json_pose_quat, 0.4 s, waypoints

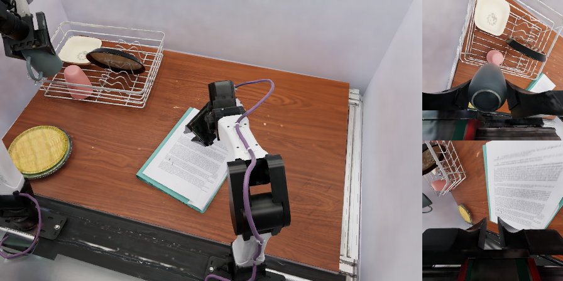R 321 -76 134, 41 50 -76, -23 -75 -62, 26. L 412 417 243, 54 6 -84, 36 -92 17, 73. Camera -241 -282 945, 56 15 -82, 26 -97 0
{"right": {"position": [0.321, -0.076, 0.134], "rotation": [0.303, -0.921, 0.180, -0.166], "gripper": 0.026}, "left": {"position": [0.412, 0.417, 0.243], "rotation": [0.028, 0.938, 0.202, 0.279], "gripper": 0.073}}

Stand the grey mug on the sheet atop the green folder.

{"right": {"position": [0.324, -0.076, 0.176], "rotation": [0.450, -0.861, 0.162, -0.173], "gripper": 0.031}, "left": {"position": [0.378, 0.360, 0.226], "rotation": [0.221, 0.934, 0.137, 0.247], "gripper": 0.032}}
